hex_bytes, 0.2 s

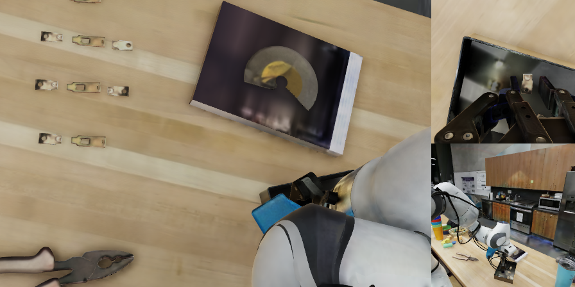R 300 680 96, 3 100 -4, -51 5 86, 29. Camera 695, 25 92 29, 96 -26 0

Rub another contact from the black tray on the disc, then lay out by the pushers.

7FE80980780A8007FBC27
